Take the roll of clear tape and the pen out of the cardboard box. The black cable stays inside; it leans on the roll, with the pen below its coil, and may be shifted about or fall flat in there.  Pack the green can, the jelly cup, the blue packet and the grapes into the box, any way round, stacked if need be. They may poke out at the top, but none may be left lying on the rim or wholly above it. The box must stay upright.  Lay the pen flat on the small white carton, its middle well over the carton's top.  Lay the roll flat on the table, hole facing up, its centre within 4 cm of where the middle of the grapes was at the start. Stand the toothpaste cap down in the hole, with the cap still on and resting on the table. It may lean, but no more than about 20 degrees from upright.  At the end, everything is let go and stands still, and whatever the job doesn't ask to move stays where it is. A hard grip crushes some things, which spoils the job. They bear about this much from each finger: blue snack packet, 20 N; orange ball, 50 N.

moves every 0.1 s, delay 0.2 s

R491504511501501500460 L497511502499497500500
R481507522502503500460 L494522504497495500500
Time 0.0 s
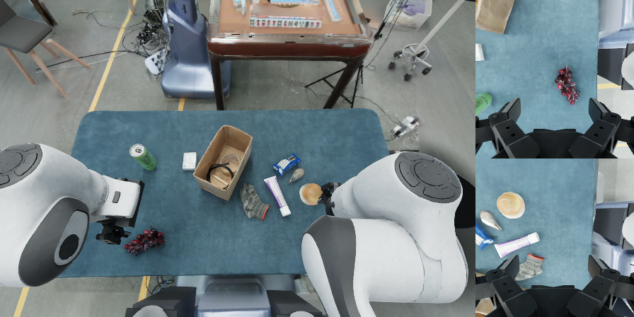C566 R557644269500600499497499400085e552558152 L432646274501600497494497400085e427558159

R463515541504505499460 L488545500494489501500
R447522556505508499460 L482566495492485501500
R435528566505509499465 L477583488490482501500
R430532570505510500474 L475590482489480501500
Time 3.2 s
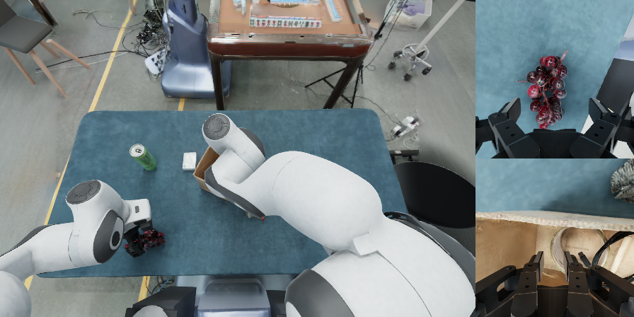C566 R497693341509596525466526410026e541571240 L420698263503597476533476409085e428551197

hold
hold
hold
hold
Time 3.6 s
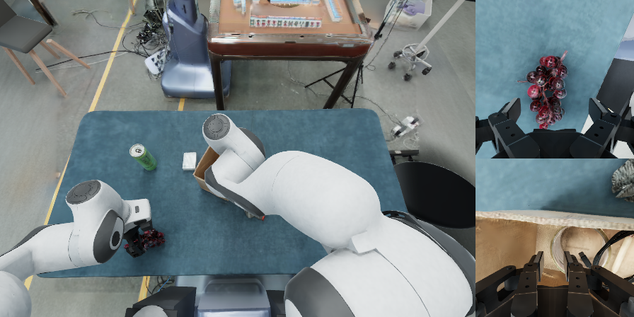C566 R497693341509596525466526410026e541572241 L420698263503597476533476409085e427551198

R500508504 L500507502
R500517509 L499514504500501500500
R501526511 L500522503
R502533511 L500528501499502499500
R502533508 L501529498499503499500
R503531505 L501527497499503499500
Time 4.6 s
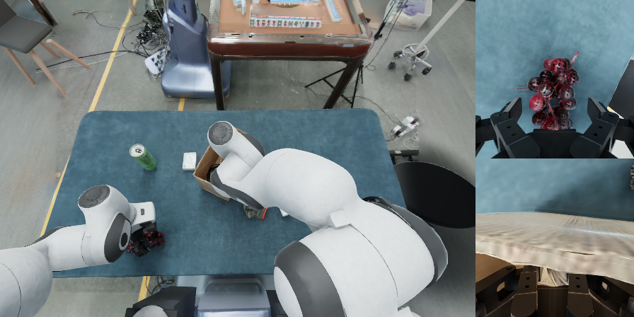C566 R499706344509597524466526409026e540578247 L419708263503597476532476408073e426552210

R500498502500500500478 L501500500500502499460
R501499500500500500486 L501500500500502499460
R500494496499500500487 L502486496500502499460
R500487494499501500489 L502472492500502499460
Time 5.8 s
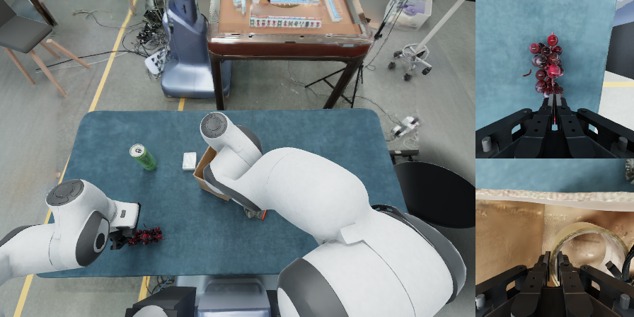C566 R494692345508596528465529411008e540573241 L405690266498599484494483402001e426551190

R500500500500500500492 L500500500500500500500
R500500500 L500500500500500500499
R503503504 L519511496498494501499
R502502501 L518510496498496500499
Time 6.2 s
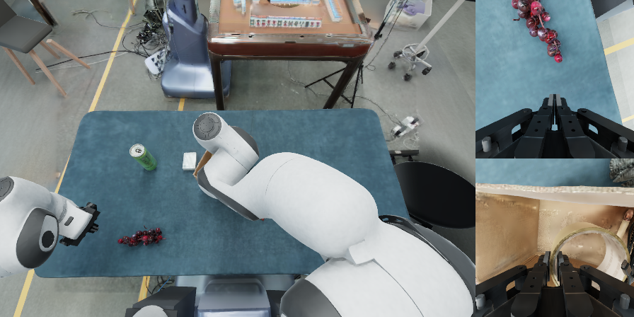C566 R492688342508596528466529411008e539570238 L387680270496600491466490406001e424551184

L511506498
L506503499
L505502499
L505502499
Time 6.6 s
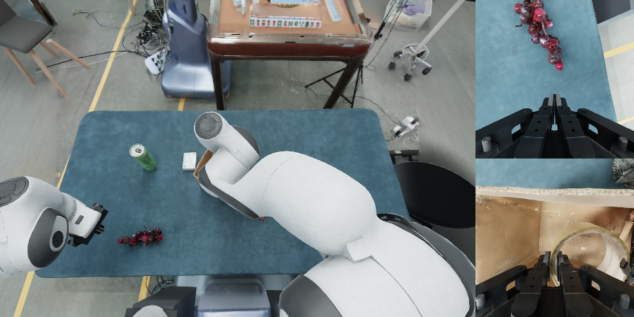C566 R492689343508596528465529411008e539571239 L390682269496599489469488406001e424551185

L515504500498492499540
L526506502496485499540
L546509503492472498540
L562513502489462498540
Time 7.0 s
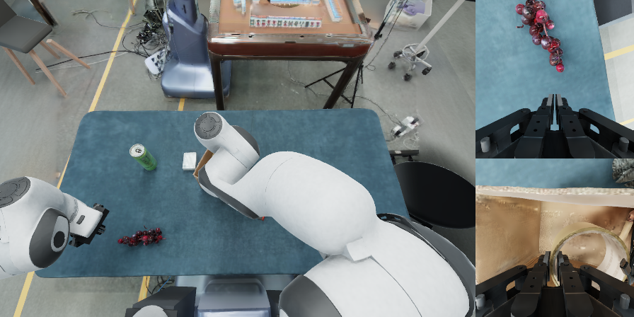C566 R492689343508596528465529411008e539571239 L392683269497599488475488404013e425551186

L569514501486458497540
L569513501485458497540
L554512502486463497540
L539511504488469498537
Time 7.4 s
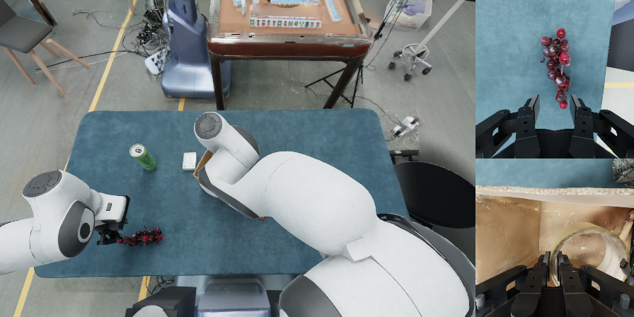C566 R492689343508596528465529411008e539571239 L412688269505598480514480403047e426551192

L522514502491478498529
L511518500493485498520
L505513500495492498511
L503508503497496499500
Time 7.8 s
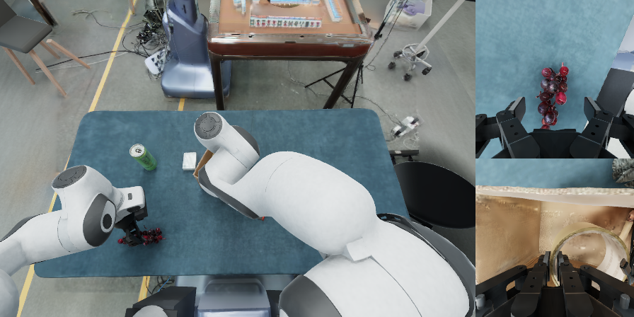C566 R492689343508596528465529411008e539571239 L421693269512596474539471412082e427551199

L501502505
L501499507
L501498507
L502498506
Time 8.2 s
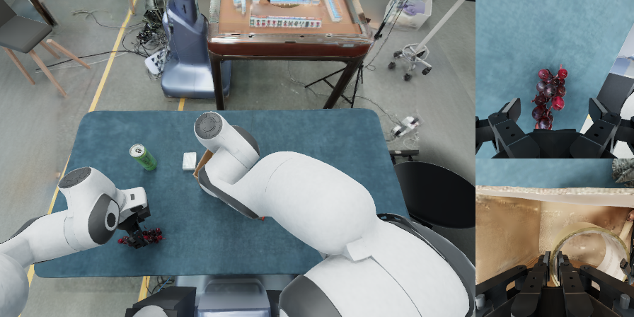C566 R492689343508596528465529411008e539571239 L421695268513595472541469414085e426551202

L502498505
L502499503
hold
hold
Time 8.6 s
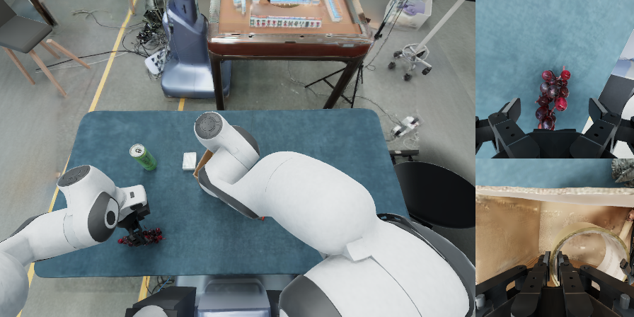C566 R492689343508596528465529411008e539571239 L421695270514595473542470414085e426551203

L501500498
L501499498
L501499498
L500498498
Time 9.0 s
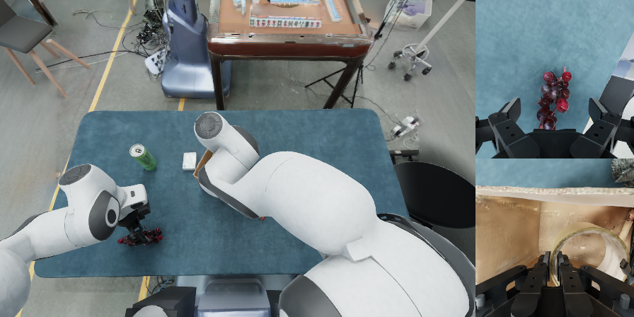C566 R492689343508596528465529411008e539571239 L422695270514595473542469415085e426551203

L500498499
hold
hold
hold
hold
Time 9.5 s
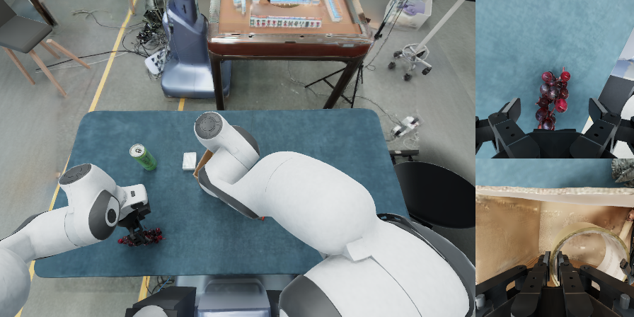C566 R492689343508596528465529411008e539571239 L422695269514595472542469415085e426551204

R501497492499499500492 L500508499
R501494483 L499517499
R501492476498499499492 L501527496
R500490470 L501535494
R498489468498498499492 L502537490
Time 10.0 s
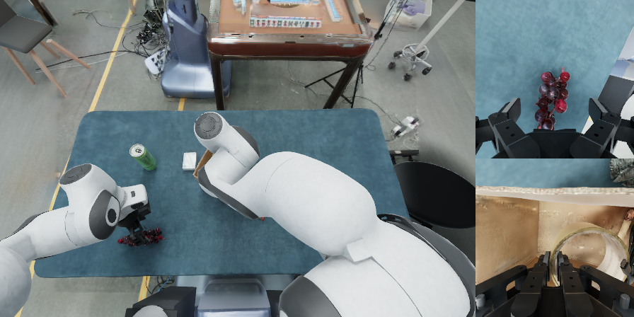C566 R492688340508596527465528411008e539569237 L422697269515595471541468415085e426552207

R497490468497499499492 L503537487
R497492470497499499492 L503527490
R497494472497499498492 L501518494
R501496479498500498492 L500510498503500501460
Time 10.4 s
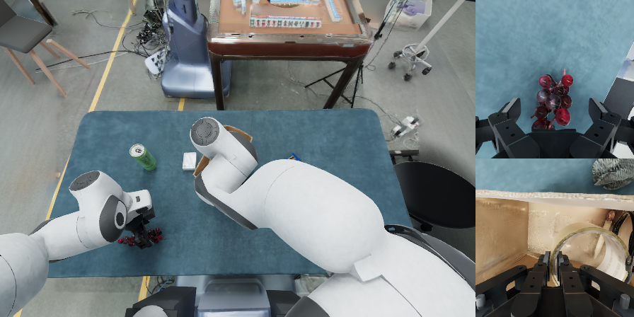C566 R489687334507596526465527410008e539567234 L423705266515594470541466415085e426553212

R503497485498500497492 L499507500503500501460
R509486489 L499506500503500501460
R512474491 L499506500503500501460
R514460496 L499505499502500501460
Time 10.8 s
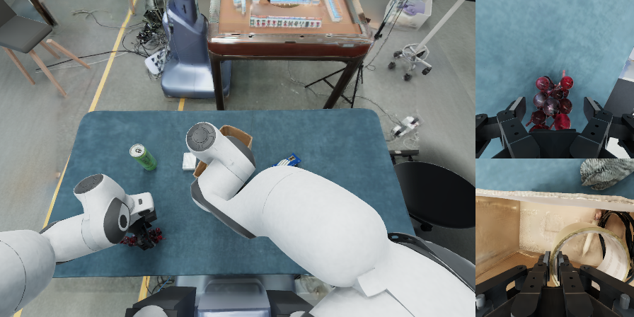C566 R488685331507597525466526410008e539565231 L423706266515594471541467415059e426553214

R515450499 L500504499501500501460
R516442505 L500502499501500500460
R515438510 L500502499500500500460
R512444510 L501488495500500500460
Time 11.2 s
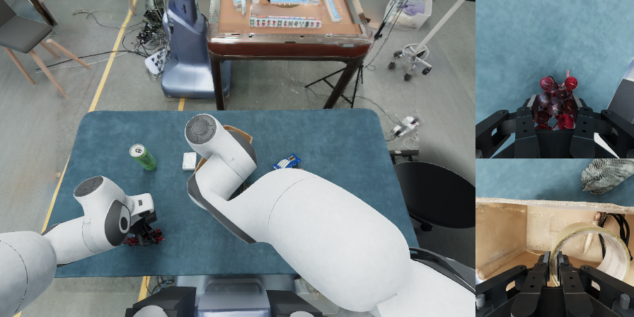C566 R490674332508597525465526410008e540562227 L423707266515595472541468415041e426553214

R509452509 L501474491500500500460
R503460503497498499492 L498461492501505500490
R498463499496498499492 L495450494502510500490
R482480485495499500492 L473446498505522499490
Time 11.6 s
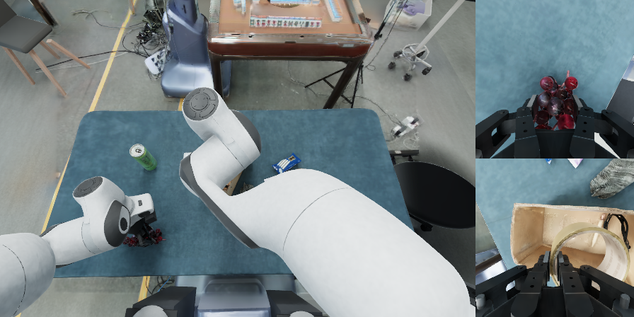C566 R492658335508596526465527410008e542559221 L423705265515595472541469414041e426553210

R468494474494499500492 L453448501507531499490
R452510456493499500492 L429449502509541498490
R442519443492500500492 L414449503510547497490
R436525435492501500492 L406448505510551497490
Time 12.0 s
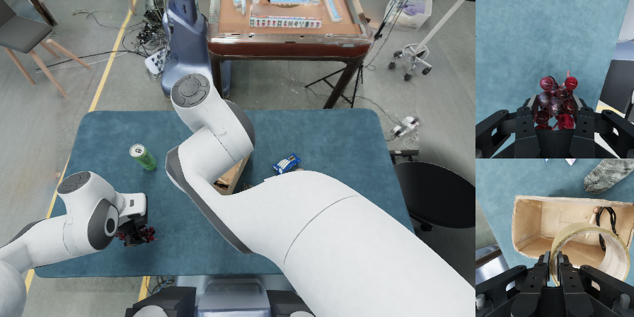C566 R484654330506597522466523409008e540558219 L415693268509597477514476404041e426551198

R436527432492501500492 L404447506510553498490
R438528433493502500492 L405446507510554498490
R440528435493502500492 L406447507510555499490
R440528437493502500492 L411450507509552499490
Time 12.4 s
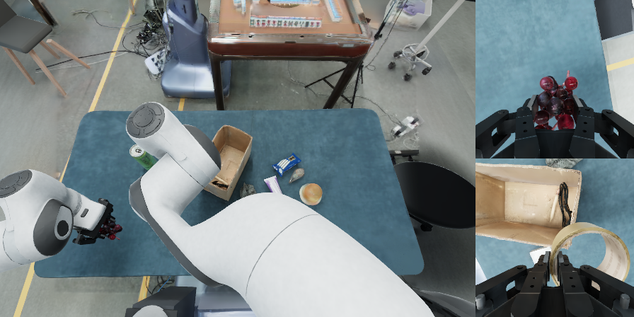C566 R462660311503599515467516407008e536559218 L389681272503599488461490408041e423551189

R439528438493502500492 L416454506507548500490
R439527438493503500492 L431463504504538500490
R437527439493503501492 L446471503502529500490
R438525444493503501492 L467482502499518500490
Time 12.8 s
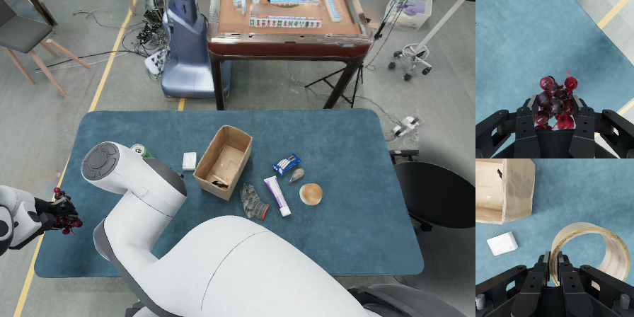C566 R442668290502600510467510406008e530561219 L365668276501600501422501438041e420551185

R440523450493502501492 L482489501497509499490
R453528466494502501492 L492494499496504499490
R465534479494502500492 L495495497496501499490
R483538492496503500492 L494494496496500498490
